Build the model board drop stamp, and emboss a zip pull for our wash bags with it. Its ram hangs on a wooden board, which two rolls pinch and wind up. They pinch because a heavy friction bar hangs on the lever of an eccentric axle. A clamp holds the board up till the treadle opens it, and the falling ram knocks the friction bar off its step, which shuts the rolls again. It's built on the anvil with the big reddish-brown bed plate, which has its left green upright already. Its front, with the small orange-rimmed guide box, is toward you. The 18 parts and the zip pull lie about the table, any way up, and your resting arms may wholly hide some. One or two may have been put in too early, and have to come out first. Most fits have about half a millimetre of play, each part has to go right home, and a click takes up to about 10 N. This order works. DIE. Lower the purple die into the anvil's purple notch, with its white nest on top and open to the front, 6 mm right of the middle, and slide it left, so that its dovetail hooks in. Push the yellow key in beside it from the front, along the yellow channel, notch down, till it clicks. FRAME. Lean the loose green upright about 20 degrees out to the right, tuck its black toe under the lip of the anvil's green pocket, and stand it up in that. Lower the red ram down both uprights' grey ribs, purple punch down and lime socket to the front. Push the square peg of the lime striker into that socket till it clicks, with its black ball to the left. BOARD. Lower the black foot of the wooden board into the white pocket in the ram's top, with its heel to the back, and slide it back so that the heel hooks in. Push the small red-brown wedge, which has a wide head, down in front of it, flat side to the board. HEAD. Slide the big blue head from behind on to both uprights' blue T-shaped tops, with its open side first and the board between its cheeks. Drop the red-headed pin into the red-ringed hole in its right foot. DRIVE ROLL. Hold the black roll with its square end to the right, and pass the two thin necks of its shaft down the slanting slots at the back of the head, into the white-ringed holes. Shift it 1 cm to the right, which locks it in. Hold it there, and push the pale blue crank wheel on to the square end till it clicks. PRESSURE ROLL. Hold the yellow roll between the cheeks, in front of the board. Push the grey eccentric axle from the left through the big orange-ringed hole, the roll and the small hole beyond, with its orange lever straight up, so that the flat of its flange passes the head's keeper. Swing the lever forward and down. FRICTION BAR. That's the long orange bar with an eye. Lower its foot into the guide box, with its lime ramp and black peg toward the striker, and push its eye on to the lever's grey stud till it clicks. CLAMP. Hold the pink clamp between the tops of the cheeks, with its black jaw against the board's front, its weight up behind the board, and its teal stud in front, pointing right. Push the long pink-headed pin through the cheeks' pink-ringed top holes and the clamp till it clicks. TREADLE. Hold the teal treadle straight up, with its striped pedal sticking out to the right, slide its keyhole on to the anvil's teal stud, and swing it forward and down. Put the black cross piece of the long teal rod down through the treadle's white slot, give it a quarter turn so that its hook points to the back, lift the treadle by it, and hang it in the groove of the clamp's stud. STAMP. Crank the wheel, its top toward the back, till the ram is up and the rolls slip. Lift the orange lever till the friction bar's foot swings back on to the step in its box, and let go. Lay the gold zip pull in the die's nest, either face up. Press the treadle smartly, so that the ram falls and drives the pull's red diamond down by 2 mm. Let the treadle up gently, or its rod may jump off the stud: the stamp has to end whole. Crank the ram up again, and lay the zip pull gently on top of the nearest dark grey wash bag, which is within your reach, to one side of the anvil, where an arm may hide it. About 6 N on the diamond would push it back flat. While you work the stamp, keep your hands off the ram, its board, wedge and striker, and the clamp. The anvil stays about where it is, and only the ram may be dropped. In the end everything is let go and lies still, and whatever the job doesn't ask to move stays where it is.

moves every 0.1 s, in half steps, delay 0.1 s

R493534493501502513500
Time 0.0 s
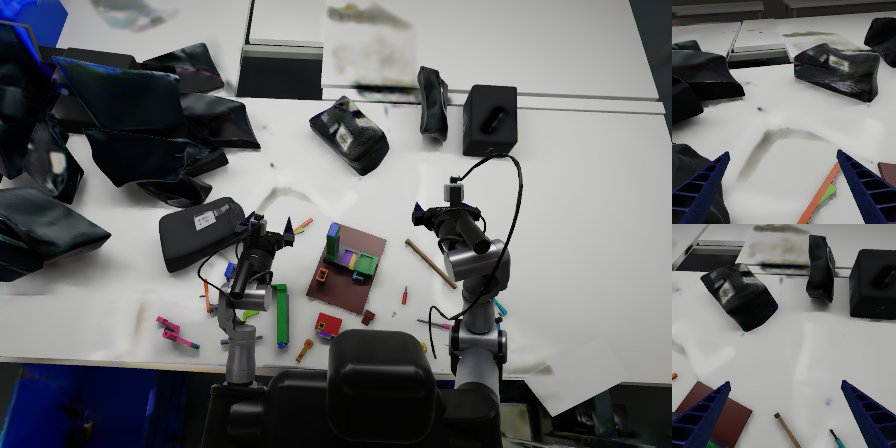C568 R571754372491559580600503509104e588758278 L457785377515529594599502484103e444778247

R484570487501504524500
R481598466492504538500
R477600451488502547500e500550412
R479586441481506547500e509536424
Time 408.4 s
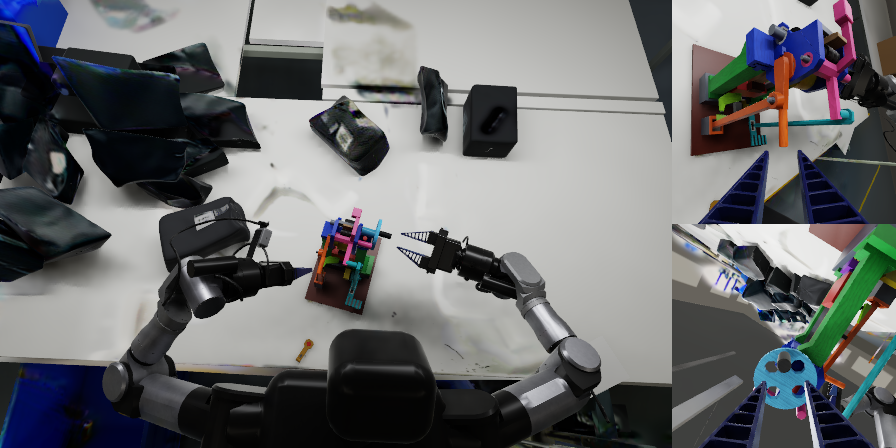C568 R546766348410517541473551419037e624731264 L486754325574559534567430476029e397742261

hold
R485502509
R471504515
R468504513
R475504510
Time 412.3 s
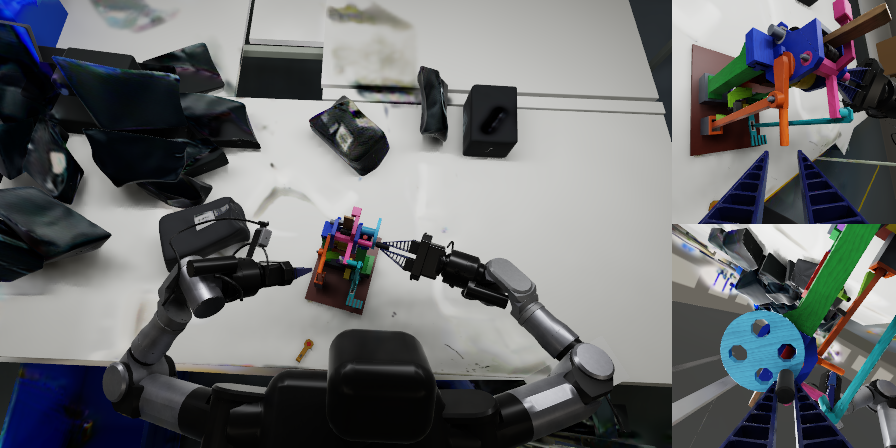C568 R533757342410518540473550418016e627725260 L486754325574559534567429476029e397742261

R509474534
R507486526
R506494523
R506498523
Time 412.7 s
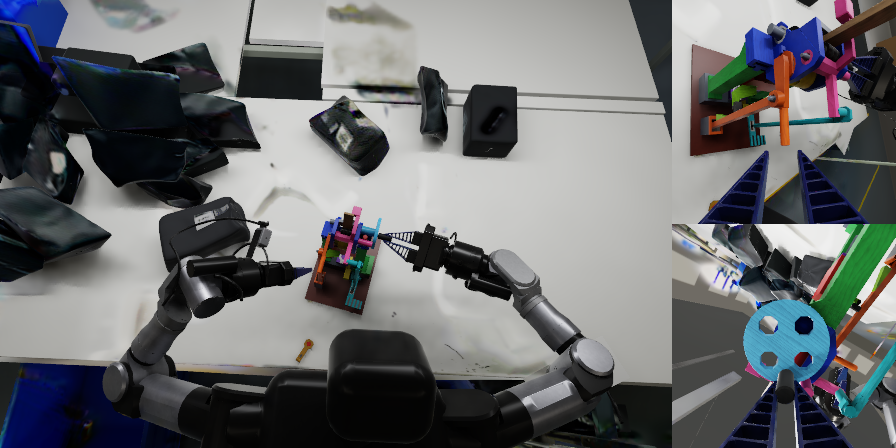C568 R534753346410517540473551418016e627724263 L486754325574559534567429476029e397742261

R509496527
R505500518
R505502515
R505504515
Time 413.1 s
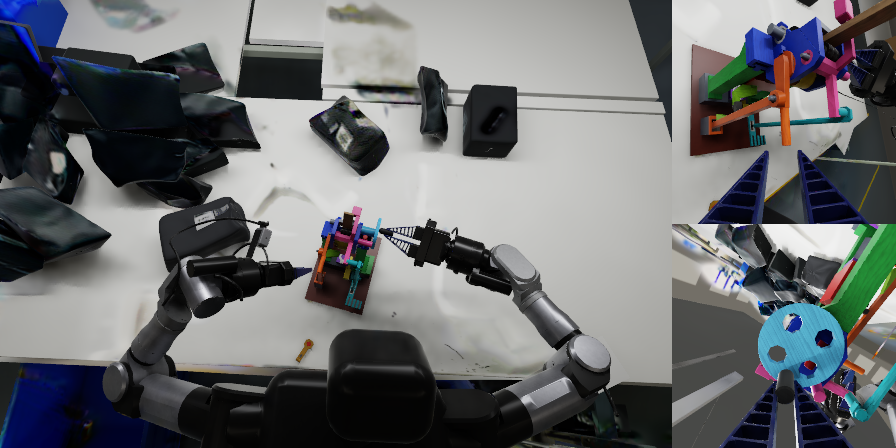C568 R535752349410517540473551418016e626724265 L486754325574559534567429476029e397742261

R505506518
R505508518
R505508515
R502506508
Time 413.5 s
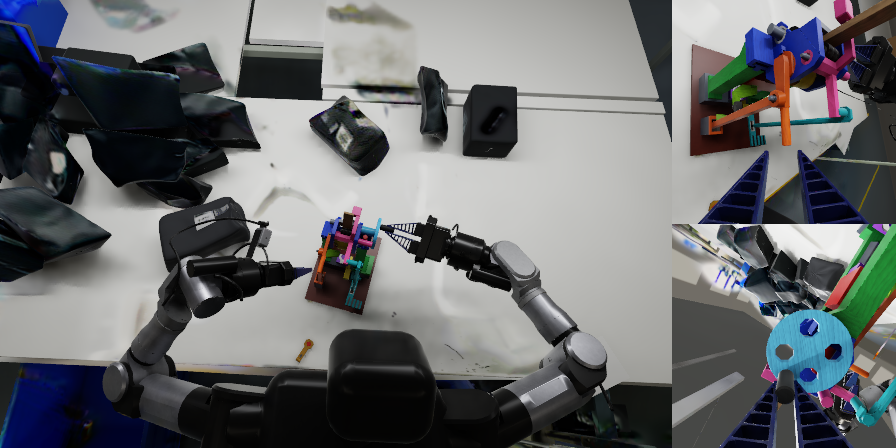C568 R536752352410517541473551419016e625725267 L486754325574559534567429476029e397742261

R501504503e499492504
R501504503e499492504
R501504503
R501504503
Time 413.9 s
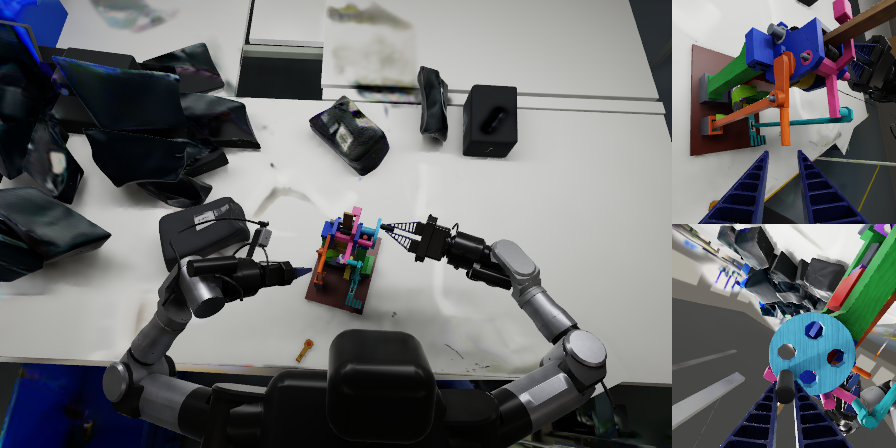C568 R536753352410517541472551418016e625724267 L486754325574559534567429476029e397742261

R502504501
R502504501
R499504502
R499504502500500500521
R502504501500500500521
R502502501501500498513
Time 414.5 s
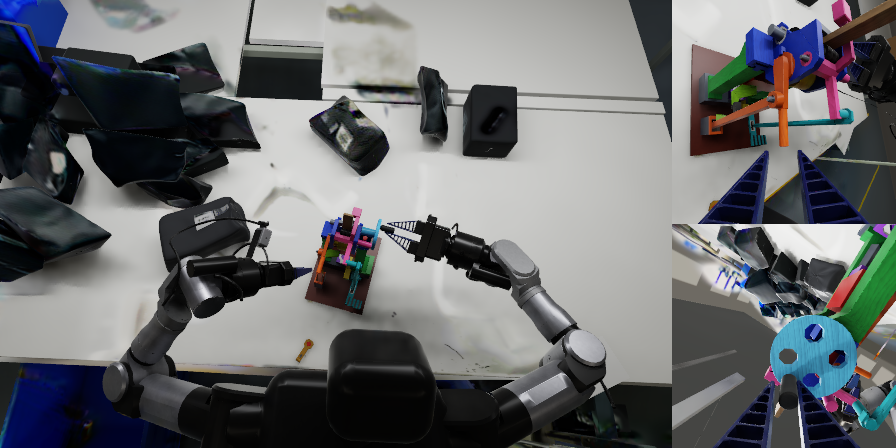C568 R536753352410517541472551418028e624724267 L486754325574559534567429476029e397742261

hold
hold
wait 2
R518496490
R539492480
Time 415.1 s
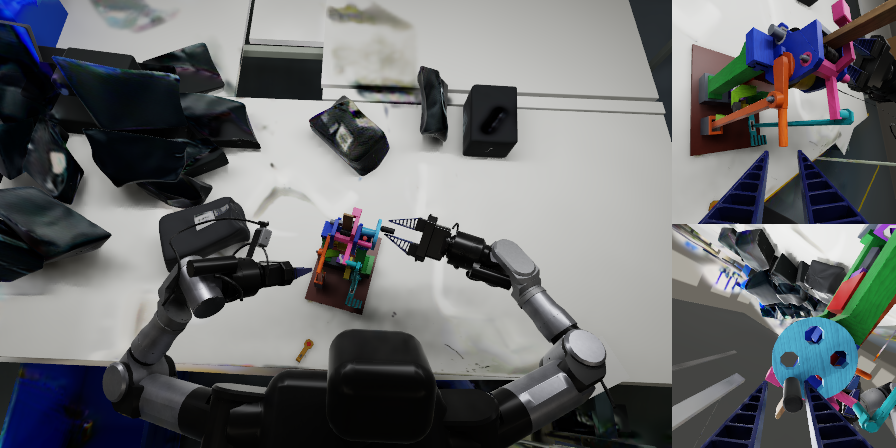C568 R537753352410517541473551419035e625724267 L486754325574559534567429476029e397742261

R552490479
R550490478
R529494488 L516512508497500501500
R509500497 L527520513
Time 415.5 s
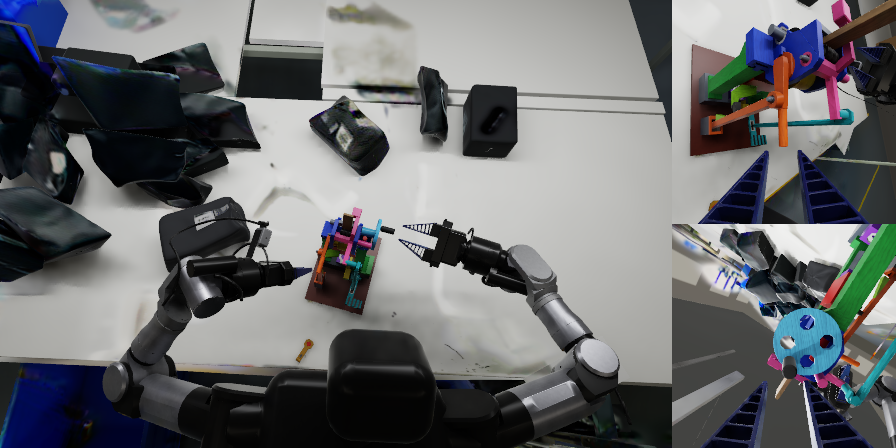C568 R545752348410518541473552419036e628721262 L487754326574559534567429477029e398743262

L530520512496500502500
L525516509
L521512509497498501500
L517510506
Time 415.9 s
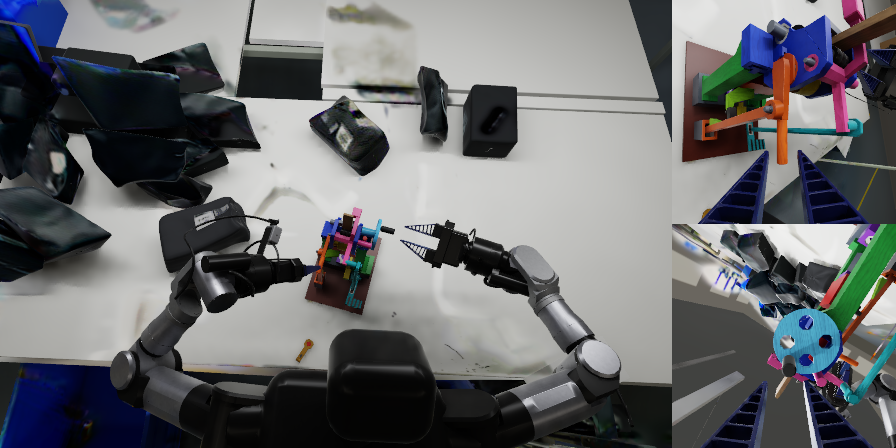C568 R546752348410518541473552419036e628720262 L492758328573560533568429479029e400744266

L513508506
L507504504
L507504504
L508506505
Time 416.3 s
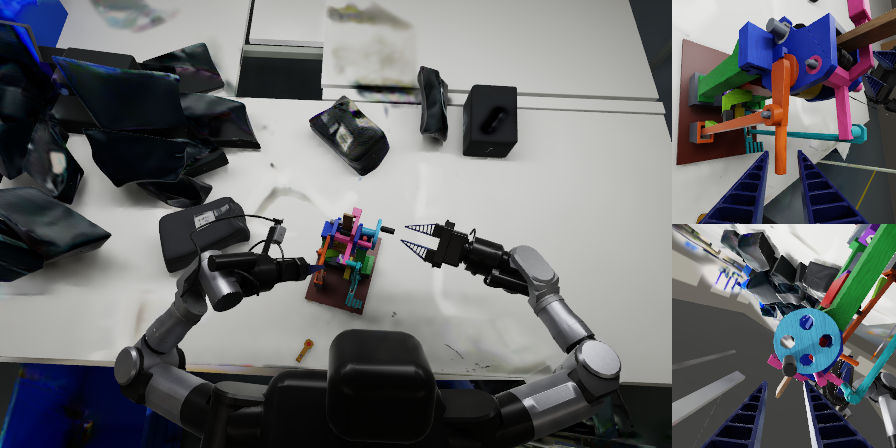C568 R546752348410517541473551419036e628720262 L494759329573560533568429480029e401744267

L511510505
L509508504
L506504502500500500479
L502500501500500500479
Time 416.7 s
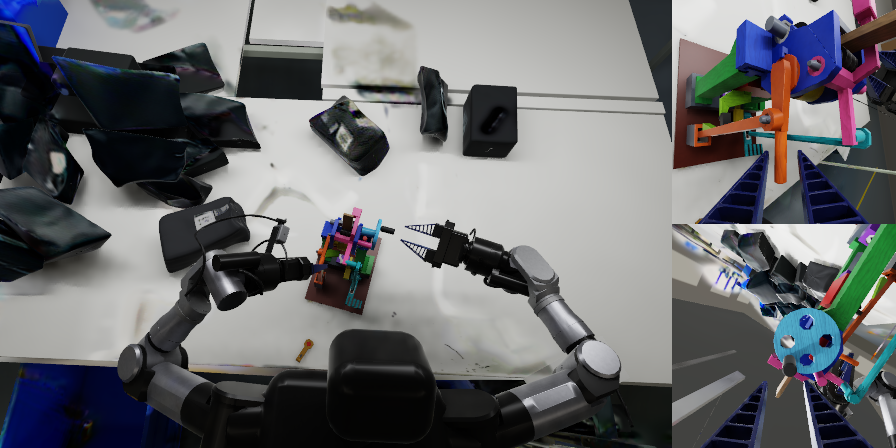C568 R546752348410517541473551419036e628720262 L496761330573560532567429480025e402745268

L499500502500500500488
hold
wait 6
L502492501491500503500
L502486501481500507500
